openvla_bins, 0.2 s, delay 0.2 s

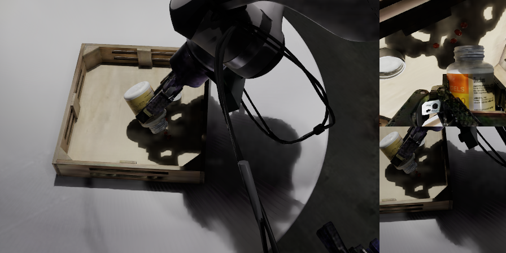R -83 -32 917, -64 58 50, -23 49 -84, 55. Camera 806, 0 -55 -83

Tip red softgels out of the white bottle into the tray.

127 128 127 128 128 128 43
